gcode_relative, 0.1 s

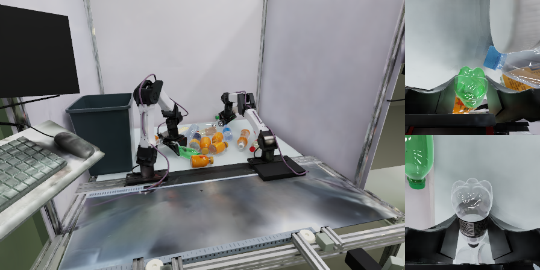R 626 -258 34, 49 -11 -86, -84 -33 -44, 48. L 213 121 28, -2 -9 -100, 66 -75 6, 53. Camera -994 251 608, 91 -19 -37, -22 -98 -2

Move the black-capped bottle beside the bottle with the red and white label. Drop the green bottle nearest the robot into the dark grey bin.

T1 G91 G1 X-2.8 Y-0.7 Z14.4 A0.0 B-0.7 C0.0 S6.2
T2 G91 G1 X0.3 Y0.2 Z14.2 A0.0 B0.0 C0.0 S12.5
